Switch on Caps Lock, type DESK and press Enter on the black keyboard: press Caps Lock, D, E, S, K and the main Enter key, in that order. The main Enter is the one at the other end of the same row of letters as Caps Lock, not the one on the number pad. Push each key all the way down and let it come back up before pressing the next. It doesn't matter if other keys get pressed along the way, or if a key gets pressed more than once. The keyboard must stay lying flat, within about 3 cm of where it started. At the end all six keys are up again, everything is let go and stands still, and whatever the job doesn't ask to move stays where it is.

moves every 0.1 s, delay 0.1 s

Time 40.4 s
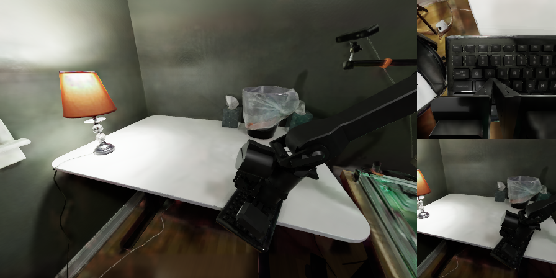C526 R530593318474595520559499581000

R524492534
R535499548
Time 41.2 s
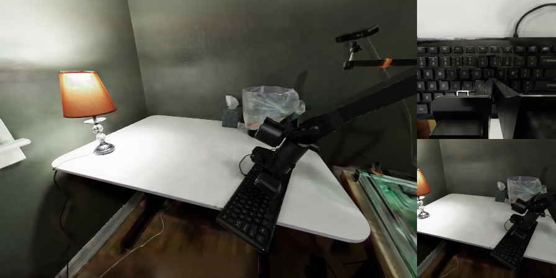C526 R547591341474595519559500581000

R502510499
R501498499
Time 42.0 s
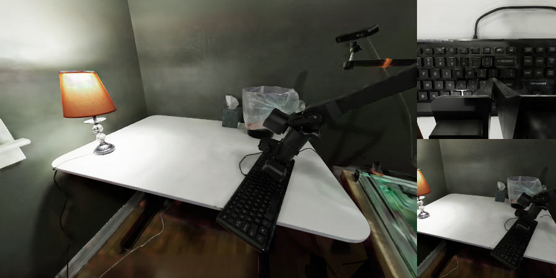C526 R557590356474595519559500581000

R504510504
R500509499
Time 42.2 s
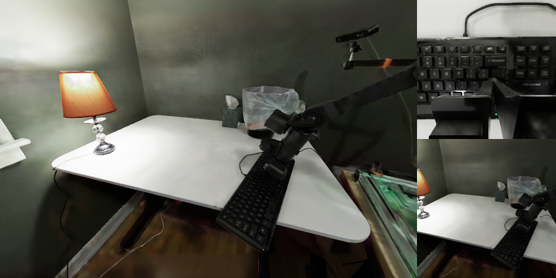C526 R559591358474595519559500581000

R501508499
R501507498
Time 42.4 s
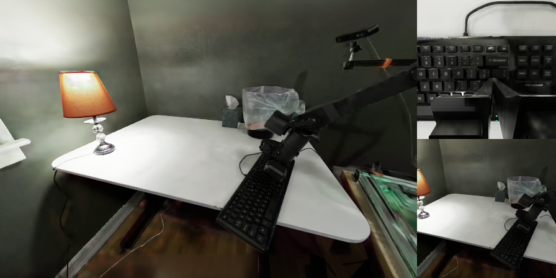C526 R559592358474595519558500581000

R502506499
R502505499
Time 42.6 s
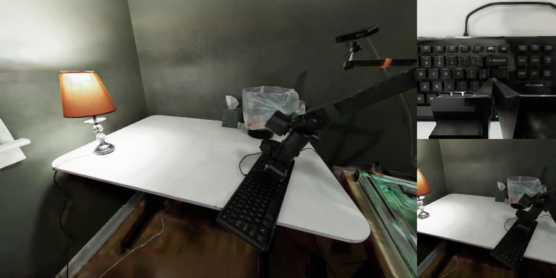C526 R559592358473594520559500581000

R502506498
R501505498
R501505498
R501506498
R501505499
R501495499
R500486500
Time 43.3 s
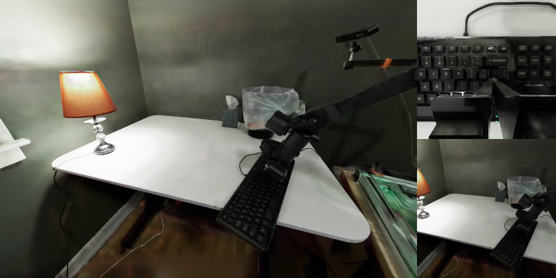C526 R559592358473594520559500581000

R502474498500500499540
R505465497500500500540
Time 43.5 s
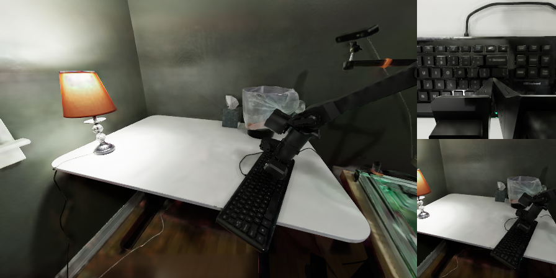C526 R559591358475595519559500581000

R509460494500500500540
R510458493500500500540
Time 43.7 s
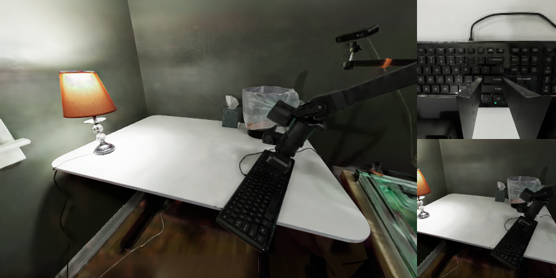C526 R559584357474595519558500581030

R510462493500500500539
R509468493500499500526
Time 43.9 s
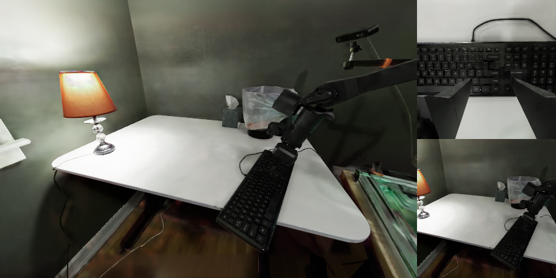C526 R562573356474595519559500581070

R508478494
R505484496
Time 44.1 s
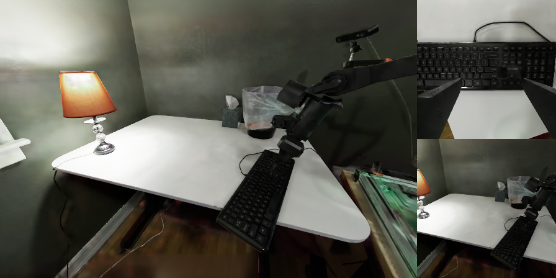C526 R564567355474595519558500581087

R502493498
R501497500
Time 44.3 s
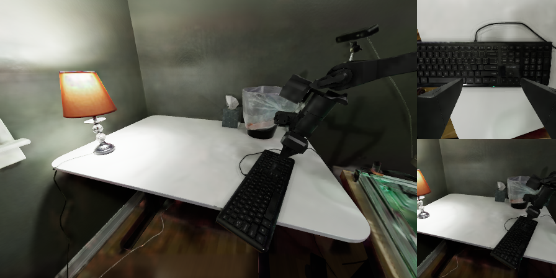C526 R564565354474595519558500581085

hold
hold
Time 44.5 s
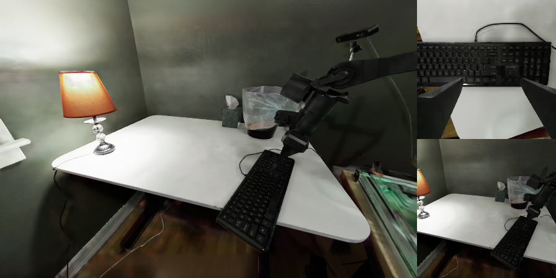C526 R565564354474595519558500581085

hold
hold
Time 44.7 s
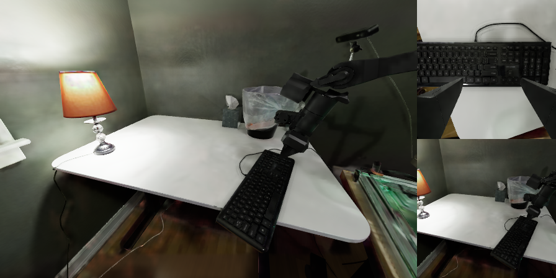C526 R565564354474595519558500581085

hold
hold
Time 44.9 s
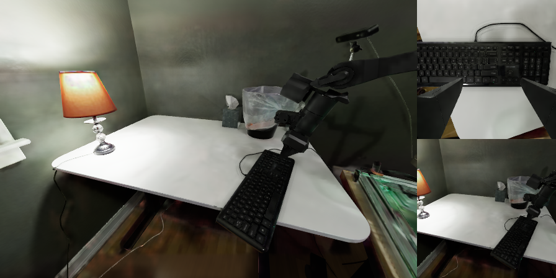C526 R565564354474595519558500581085

hold
hold
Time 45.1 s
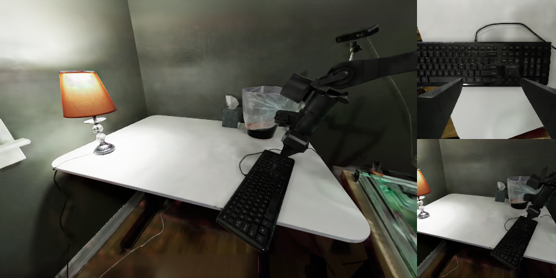C526 R565564354474595519558500581085

hold
hold
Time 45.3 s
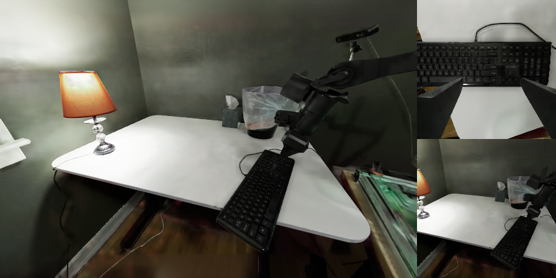C526 R565565354474595519558500581085

hold
hold
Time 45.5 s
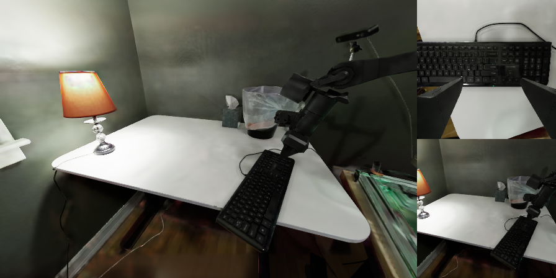C526 R565565354474595519558500581085

done
